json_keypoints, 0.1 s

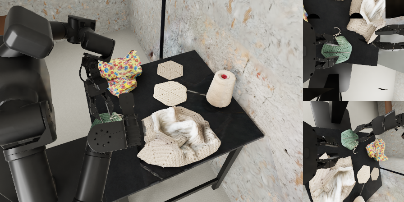R 308 -158 131, 9 52 -85, 98 -18 0, 45. L 221 9 75, 4 -40 -92, -99 -15 3, 47. Camera 194 -668 924, 23 61 -76, 93 -36 0
{"right": {"points": [297.3, -220.1, 233.2, 276.4, -151.7, 131.5, 340.5, -163.4, 131.3]}, "left": {"points": [216.6, 56.7, 185.0, 188.2, 3.9, 75.8, 254.0, 14.0, 74.1]}}

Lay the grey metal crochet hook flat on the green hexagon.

{"right": {"points": [297.4, -220.0, 233.3, 269.1, -150.3, 131.6, 348.1, -164.7, 131.5]}, "left": {"points": [250.2, 104.2, 222.8, 219.1, 42.4, 116.8, 298.5, 55.1, 116.6]}}
